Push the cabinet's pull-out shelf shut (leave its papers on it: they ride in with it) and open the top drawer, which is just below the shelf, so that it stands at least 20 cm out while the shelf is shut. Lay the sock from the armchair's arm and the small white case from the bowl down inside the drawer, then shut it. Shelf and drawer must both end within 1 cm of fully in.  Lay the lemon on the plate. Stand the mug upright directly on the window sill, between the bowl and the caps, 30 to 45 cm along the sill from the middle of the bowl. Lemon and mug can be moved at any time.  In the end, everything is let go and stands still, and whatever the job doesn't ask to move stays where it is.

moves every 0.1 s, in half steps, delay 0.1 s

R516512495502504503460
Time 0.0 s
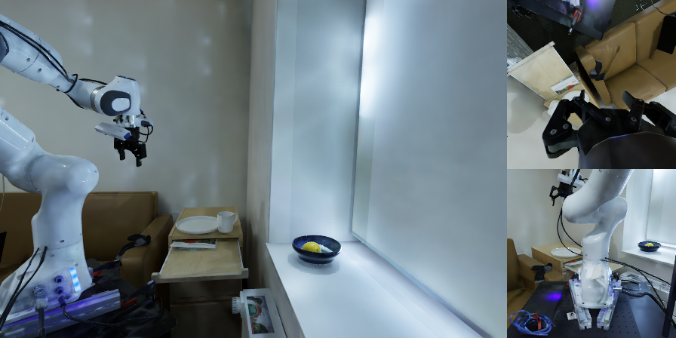C507 R372529513484594530410473535084e350456378

R532526489502508506460
R567552480507516512460
R594572473509522518460
R617590463511528522460
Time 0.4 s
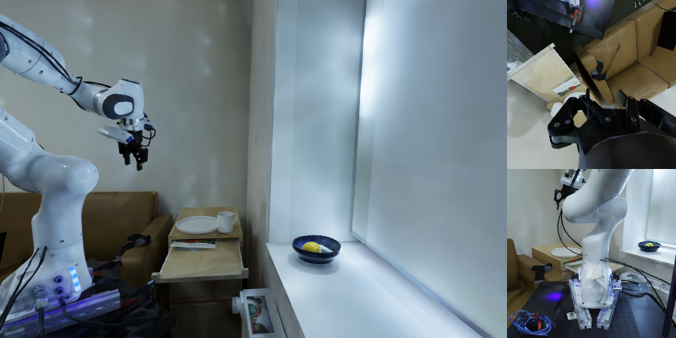C507 R377533511482593532413470540059e350455378

R625600460513530525460
R629604459513530525460
R629604459513532525463
R631604462513532525472
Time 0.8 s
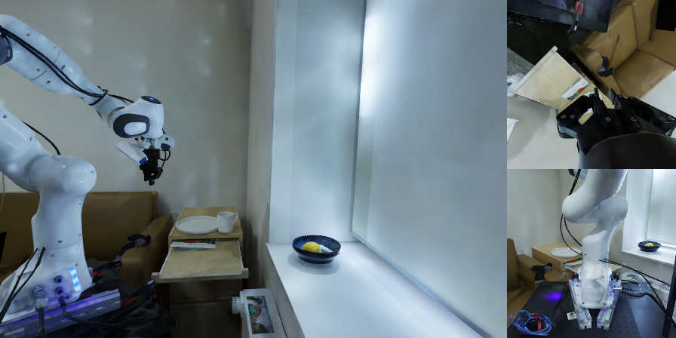C507 R398550504476588542427455552019e354453382

R634606463511532524481
R637608463511532524490
R640610464508530524500
R642610467509530523500
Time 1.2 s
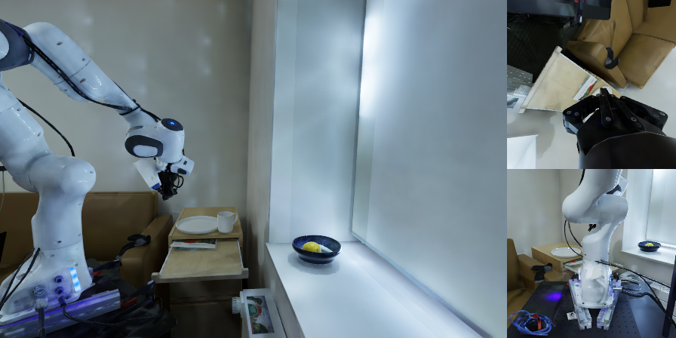C507 R416565496472580553445441560000e365448393

R646614472508530521500
R646622469510528520500e616490750
R639626466510526517500
R609600476504516509500
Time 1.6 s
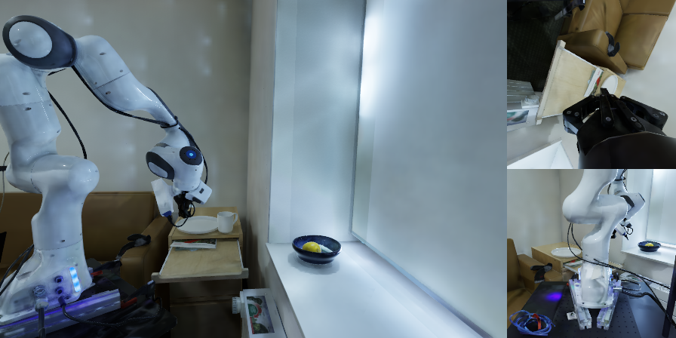C507 R433579491472569567467428561000e380446415

R607616470506514508500
R602626467513516510500
R603646458524522512500
R600668446530524513500
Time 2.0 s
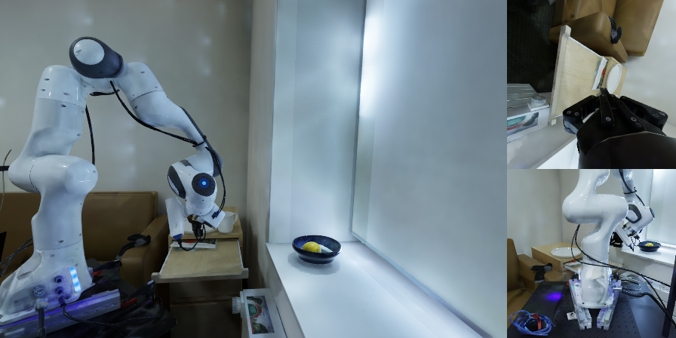C507 R447593487476562575478421558000e396456444

R586682444535524514500
R573686448541524515500
R560672460541520512500
R553654473540518510500
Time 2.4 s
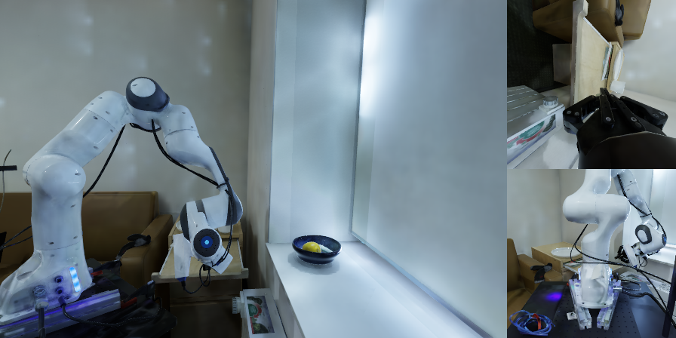C507 R457618478485546588492411545000e420481457

R540630497536510505500
R530610517532506503500
R521584529528500501500
R517566532523498501500
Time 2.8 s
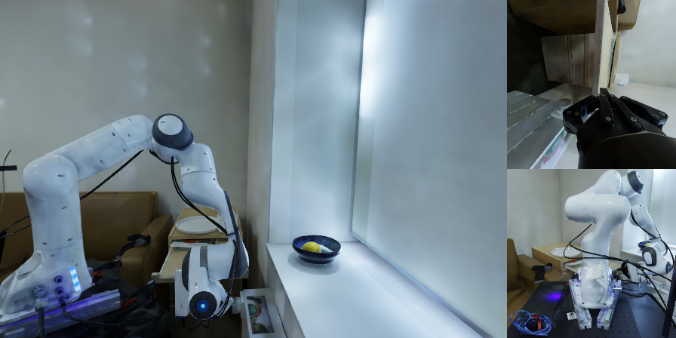C507 R460636477489531595499405531000e435505453

R515538524516498498500
R515518514510500497500
R515502506508500497500
R515494504505502496500
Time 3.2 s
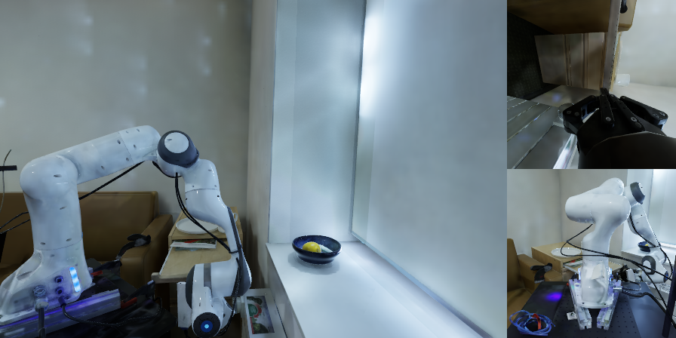C507 R460642480487526596499404526000e438514452

R514492502505502496500
R511494502506502498500
R507494500
R504498499
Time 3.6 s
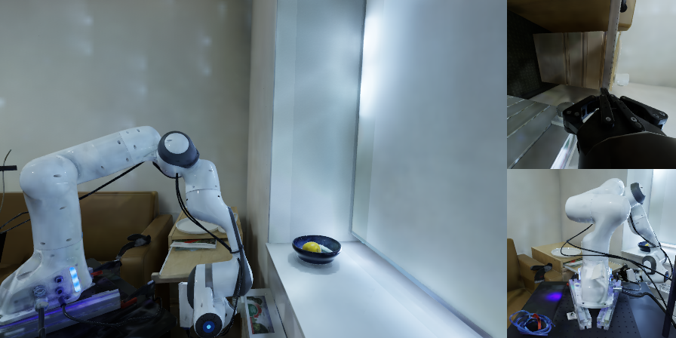C507 R461641481488525596498403525000e438514451

hold
hold
hold
hold
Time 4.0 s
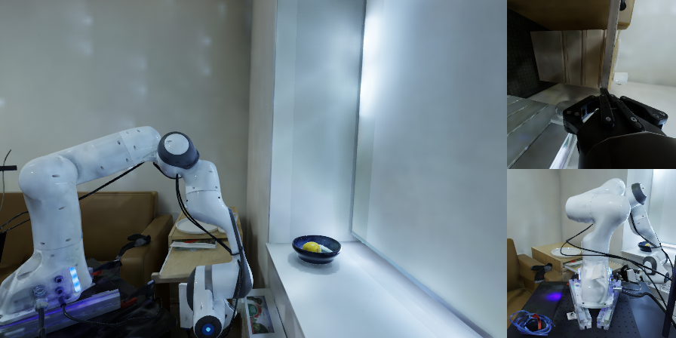C507 R462641480488524596498403524000e439515450

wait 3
R497500512
R496500525
R496500538
R495500546
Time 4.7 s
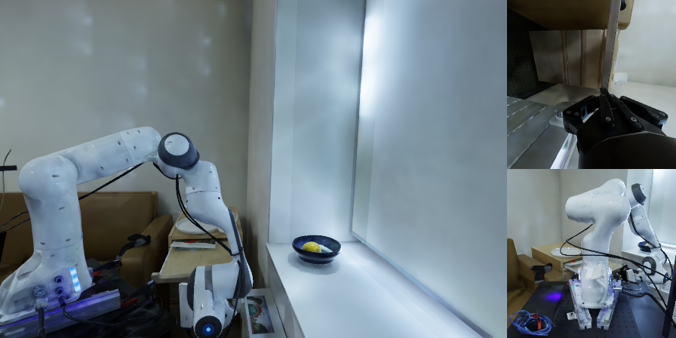C507 R461641483488522597498402522000e438515451

R492500553
R491502559
R489502583498500501500
R485502608501500502500
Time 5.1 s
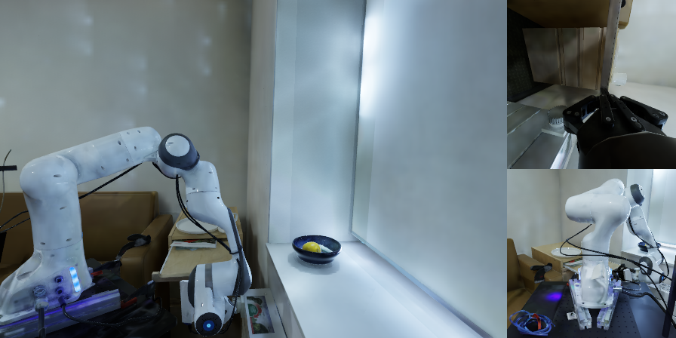C507 R461641489489520597497402520000e437515454

R482502628504500502500
R482502638504498502500
R482502640505498504500
R484502639505498504500
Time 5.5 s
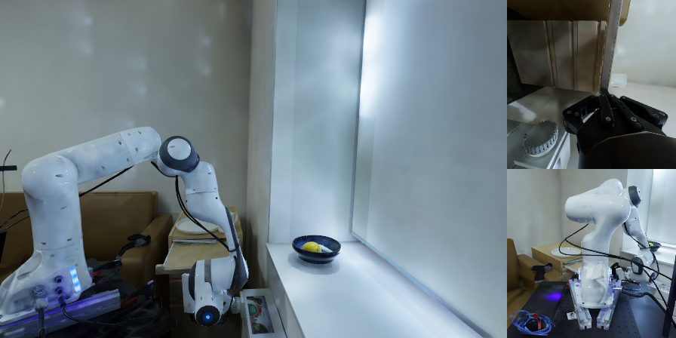C507 R458641507490515598497401515000e435516458

R484502636506498505500
R483504635508498507500
R484506634508496507500
R483508635508496507500
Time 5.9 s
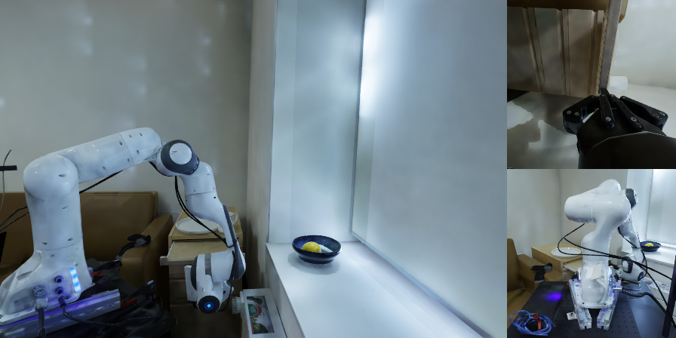C507 R456640525490509599497400508000e433518462

R483508635508496507500
R484510636506498508500e479534533
R484510636506498508500e478538531
R484510636508498507500
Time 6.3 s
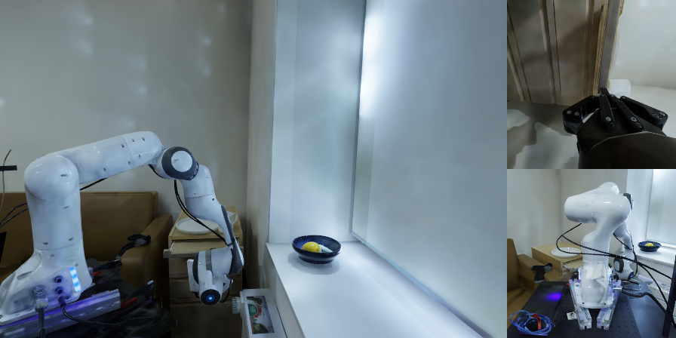C507 R454640543490502599498400502000e431523466

R487510620506496505500
R489512606504496505500
R491512582501496504500
R493512565498498507500
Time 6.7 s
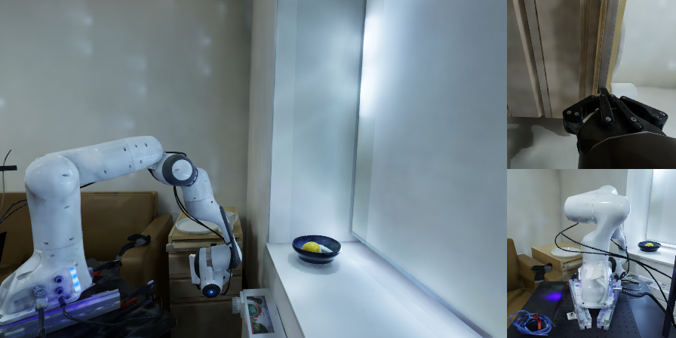C507 R452640556489497599498400497000e429527469

R495512551496498505500
R496512545494498505500
R497512540494498505500
R496512535494498505500
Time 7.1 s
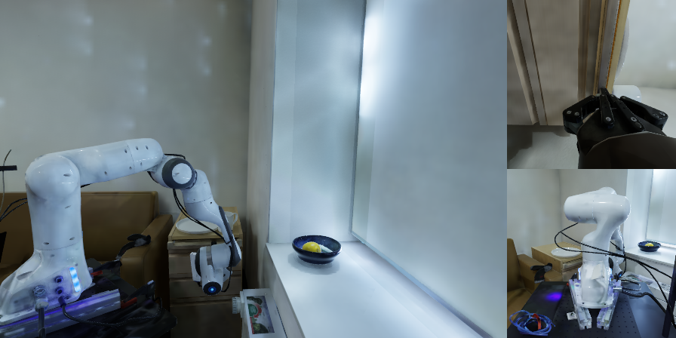C507 R452640562489496599499400496000e428529470

R495512534494498505500
R495512531494498505500
R494512529494498505500
R494512529494498505500
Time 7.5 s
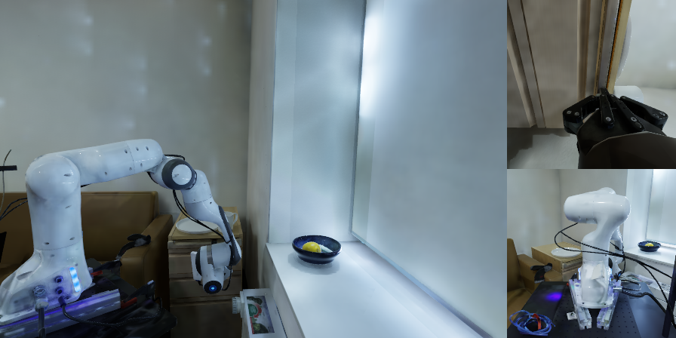C507 R452640564488495599499400495000e427530471

R495512531494500505500
R495512531492500506500
R494512529491498504500
R493512525491498504500
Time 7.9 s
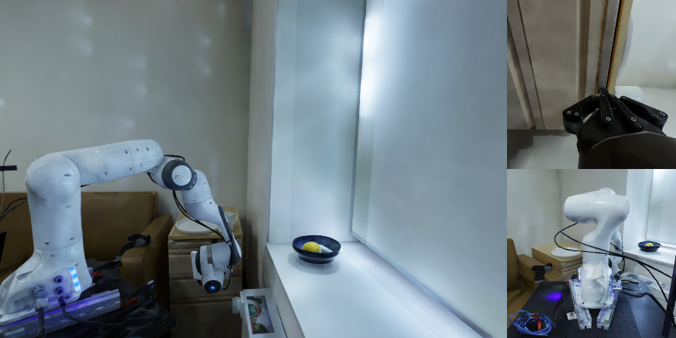C507 R452640566489495599499400495000e427530471

R495512514492498503500
R495512504492498503500
R498514497492498503500
R497516490492498503500
R498520487492498503500
R496526488494498505500
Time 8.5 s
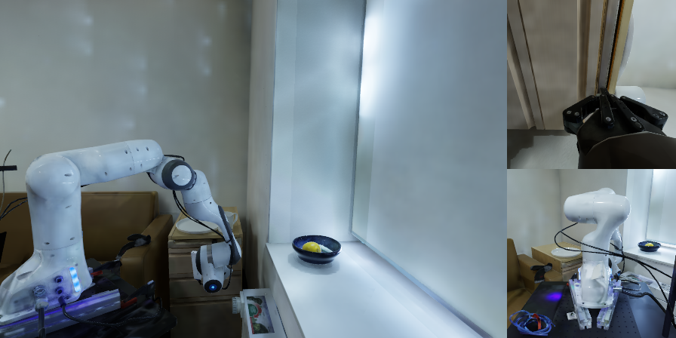C507 R452641565489496599499400496000e427531471

R494522492494498505500
R495518496494498505500
R496512498495498504500
R497510500495498504500
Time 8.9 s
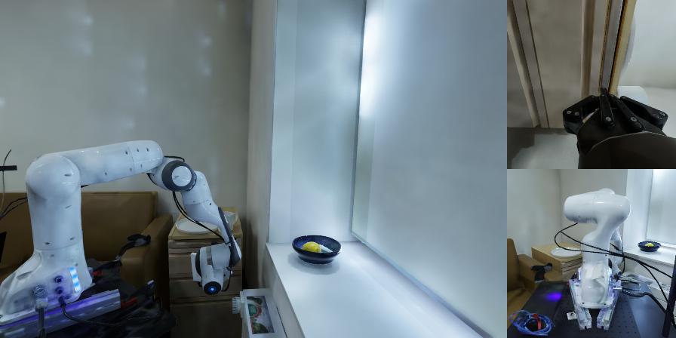C507 R452642564489497599499400497000e427531471

R498508501495498504500
R498510501495498504500
R498508501495498504500
R498508501
R497508502
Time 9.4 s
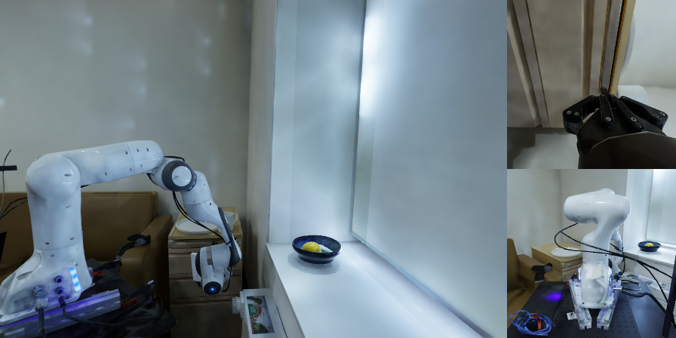C507 R452643564489497599501400497000e427531471

R495506504
R495504504
R497502502
hold
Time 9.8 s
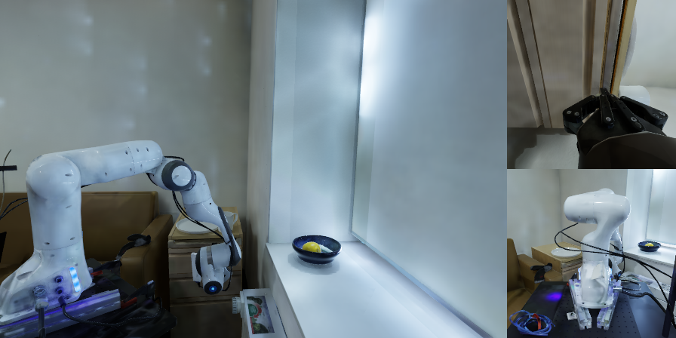C507 R451643564488499599501400499000e426531472

hold
hold
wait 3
R500500503500500500540
R499500506500500500540
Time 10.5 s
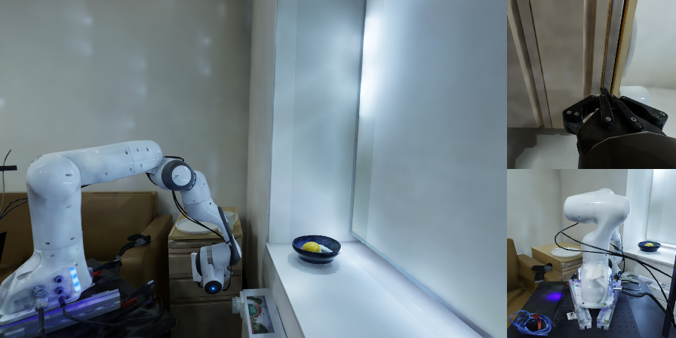C507 R451644564488499599501400499002e426531472

R498500511500500500540
R498502514500500500540
R496502515500500500540
R498502517501502502540
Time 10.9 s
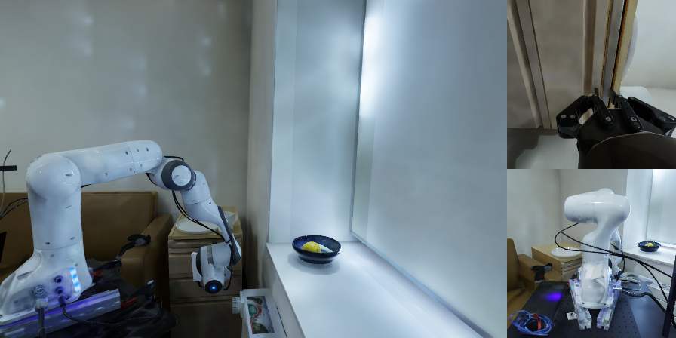C507 R451643565487499599501400499036e426531472

R498502517501502502534
R499502518501502502525
R499502518500502500517
R499500518500502500508
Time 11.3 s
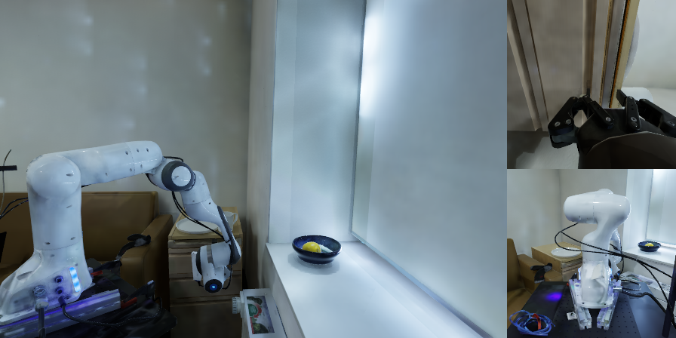C507 R451644567488499599501400499070e425532473

R499500518
R499500518
R499500518
R499500518
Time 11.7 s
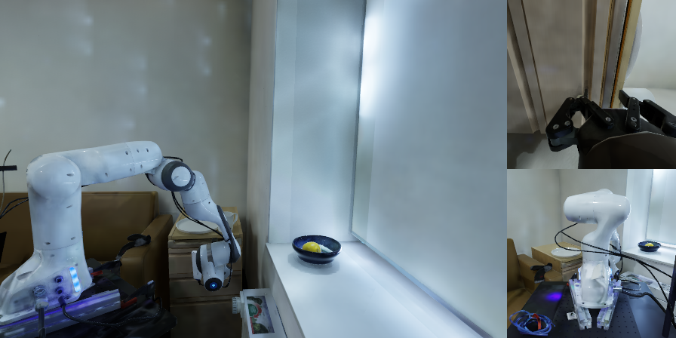C507 R451643569488499599501400499070e425532474

R499500516
R498500511
R500502507
R501502504
